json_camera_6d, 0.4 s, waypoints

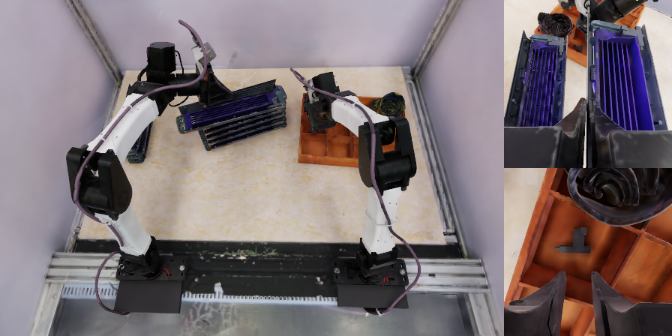R 218 -136 1089, -5 -2 100, 96 -29 4, 26. L -59 -201 888, 95 -11 29, 28 70 -65, 4. Camera 956, -6 -48 -88
{"right": {"position": [0.218, -0.136, 1.089], "rotation": [-0.286, -0.958, -0.028, 0.957, -0.287, 0.040], "gripper": 0.026}, "left": {"position": [-0.059, -0.201, 0.888], "rotation": [0.132, -0.701, -0.700, 0.283, 0.704, -0.652], "gripper": 0.004}}

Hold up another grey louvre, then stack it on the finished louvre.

{"right": {"position": [0.216, -0.161, 1.079], "rotation": [-0.292, -0.950, -0.111, 0.954, -0.297, 0.035], "gripper": 0.026}, "left": {"position": [-0.066, -0.213, 0.906], "rotation": [0.113, -0.734, -0.669, 0.287, 0.669, -0.686], "gripper": 0.000}}
